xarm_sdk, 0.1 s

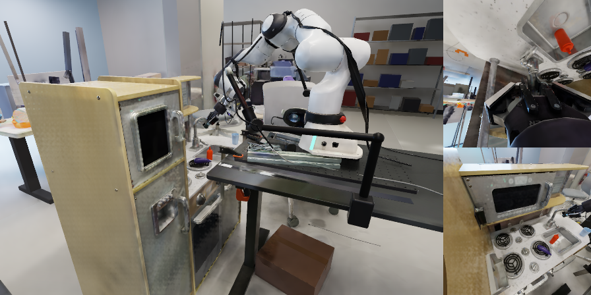R 667 -257 133, 50 44 -75, -66 75 0, 29. Camera -58 940 523, 43 -83 -36, -89 -46 -1
arm.set_servo_cartesian([667.3, -257.3, 133.1, 179.8, 41.6, -138.6])
arm.set_gripper_position(278)

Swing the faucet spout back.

arm.set_servo_cartesian([706.0, -265.6, 127.7, 180.0, 44.5, -141.6])
